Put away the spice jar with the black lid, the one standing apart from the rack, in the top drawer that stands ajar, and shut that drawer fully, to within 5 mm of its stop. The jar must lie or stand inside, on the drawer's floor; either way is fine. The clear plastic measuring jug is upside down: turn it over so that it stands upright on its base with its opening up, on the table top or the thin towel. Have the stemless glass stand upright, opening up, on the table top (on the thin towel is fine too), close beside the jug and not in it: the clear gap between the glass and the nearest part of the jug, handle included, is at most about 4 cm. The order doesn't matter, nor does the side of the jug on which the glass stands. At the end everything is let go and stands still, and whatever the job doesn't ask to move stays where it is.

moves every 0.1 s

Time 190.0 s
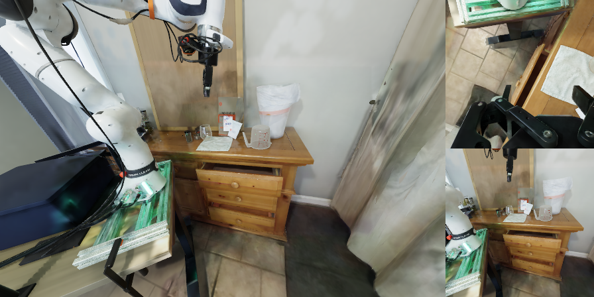C526 R480509396478597501483495598088e381438362

R502515496502509502500
R505530492504519505500
R509554486507533509500
R512572481510544512500
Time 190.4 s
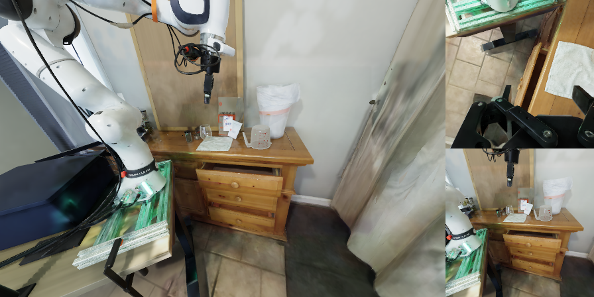C526 R481518393474596509502492600088e383438362

R514583479511551514500
R515588478511554515500
R515587479511555515500
R515586480511555515500
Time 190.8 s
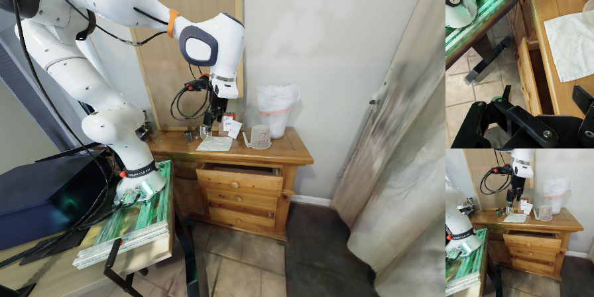C526 R485544386472590535553484583088e394437363

R516585480511555515500
R516586480511555516500
R518589481511554516500
R519593481512552516500
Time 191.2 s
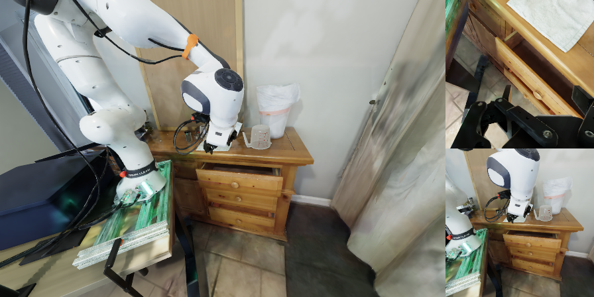C526 R489569380486580558591487540088e411438362

R520597484513547514500
R521600486514542512500
R522603491515535509500
R525605494516530507500
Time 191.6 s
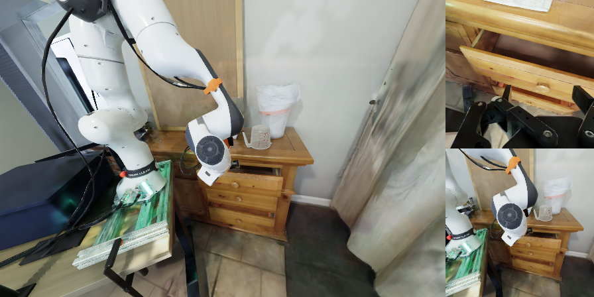C526 R493595378507569572600495495088e437447361

R526597498515523504500
R526587504516517501500
R524567506514511499500
R523550506512508498500
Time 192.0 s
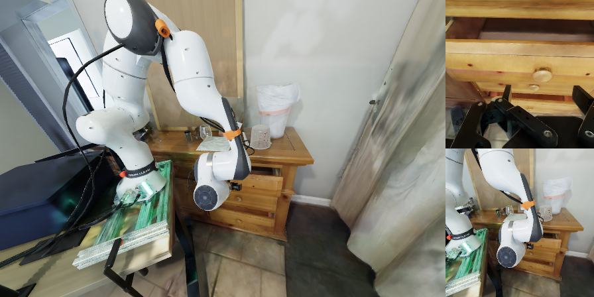C526 R496620379517561578597501477088e460466357

R521532505509506497500
R519519504506505497500
R516508503504503497500
R513502502503502497500
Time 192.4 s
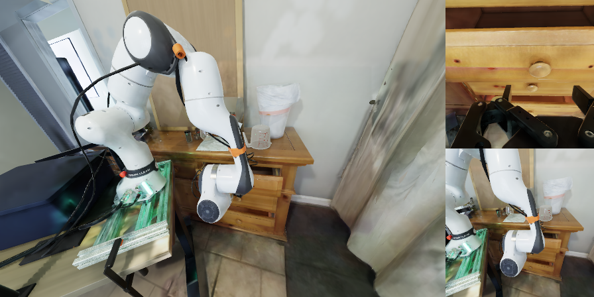C526 R498627379520557579597502474088e466475354

R511498502503502497500
R509497501503502497500
R508497501503502497500
R508498501503502497500
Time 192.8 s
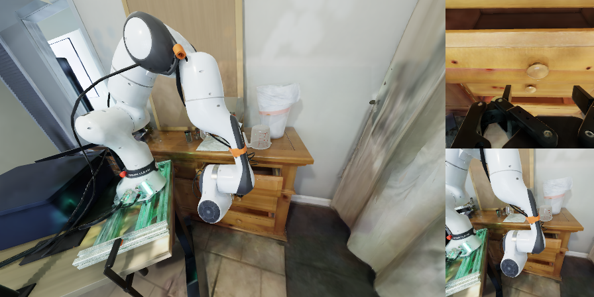C526 R499627380521556580597501474088e466475354

R506499501502502498500
R504500500
hold
hold
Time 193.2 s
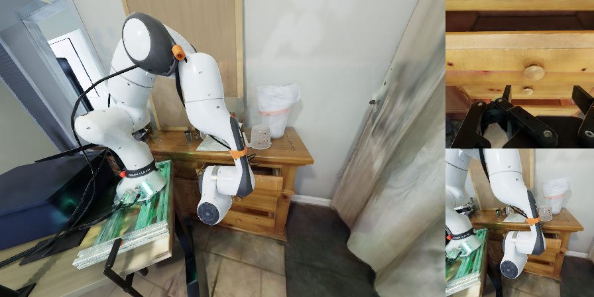C526 R501626380523555580596500472088e466476353

hold
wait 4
R502508512
R506516523
R507523533
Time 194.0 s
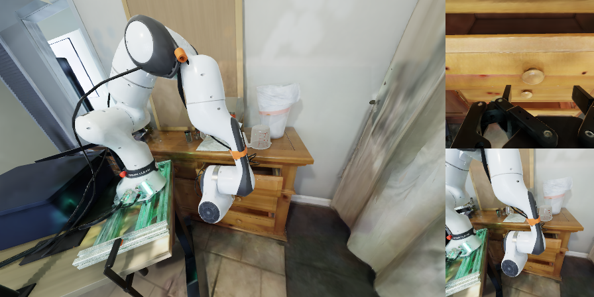C526 R502627383525553581596500471088e467477354

R507530537
R506530532498498501500
R505527525497498502500
R504522515496499501500
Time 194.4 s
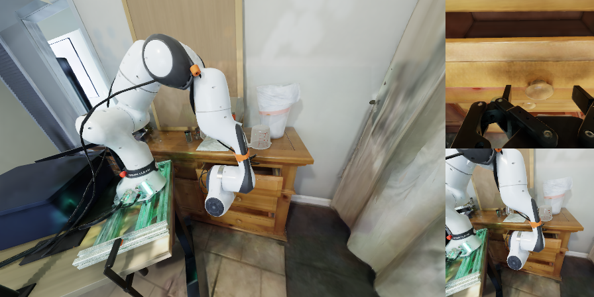C526 R504633394524552582596500472088e471483357

R503517508496499501500
R501512502496499501500
R500509499496499501500
R500507498496499501460
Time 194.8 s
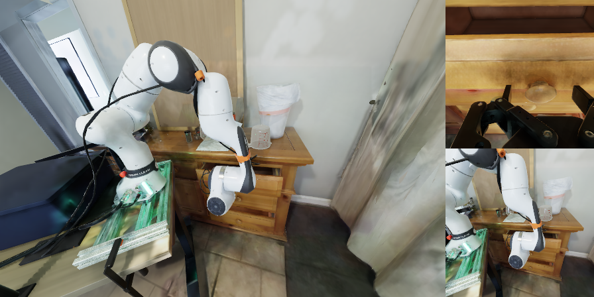C526 R505636396524552582596500472086e472485358

R499506498496499501460
R499506498496499501460
R498506498496499501460
R498504499497499501460
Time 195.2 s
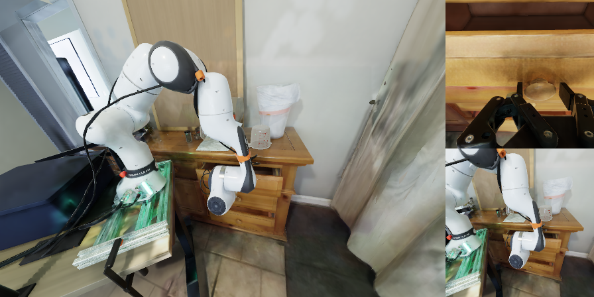C526 R505637395523553581596500472052e472485358

R499503500498499501460
R500501500499500500460
R500501499499500500460
R500501499499500500460
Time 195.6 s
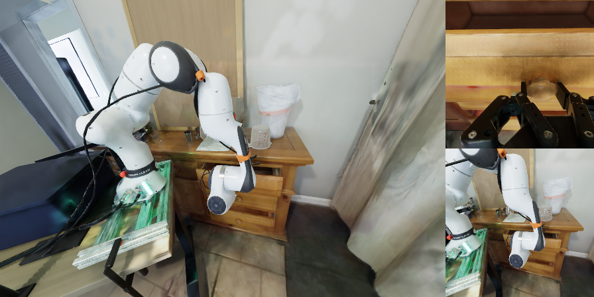C526 R505637395523554581596500472047e472485358

R500501499499500500460
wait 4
R496501484
R491501469
R486501451
R481501435
R478501426
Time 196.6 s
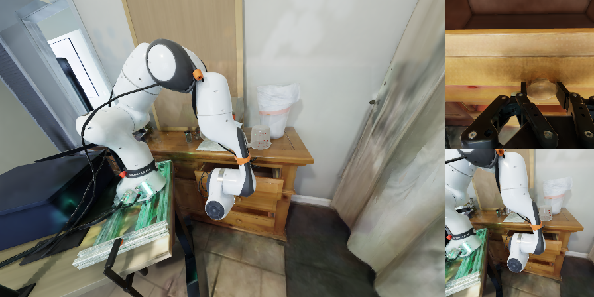C526 R502637388523554581596500473047e471485356

R478501425
R481501437
R485501450
R490501465
